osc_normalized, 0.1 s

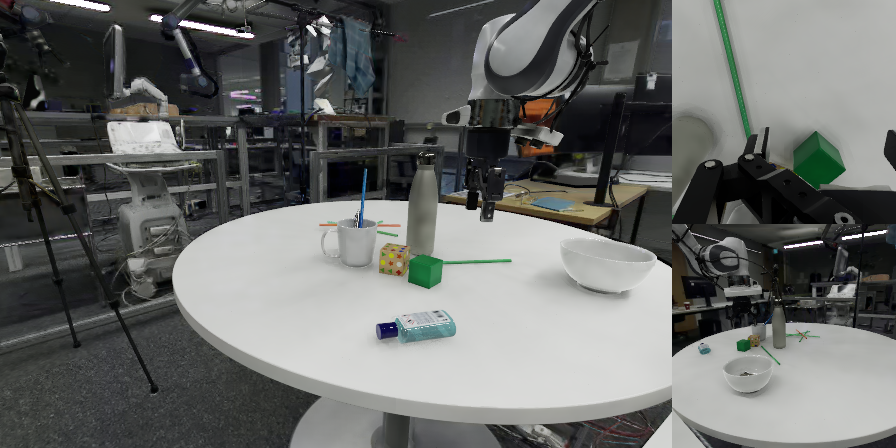R 504 19 141, 3 -1 -100, -81 59 -3, 86. Camera 80 622 305, 81 -52 -26, -54 -84 1

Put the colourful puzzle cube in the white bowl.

[0.061, 0.050, -0.005, -0.005, 0.004, -0.044, -0.97]
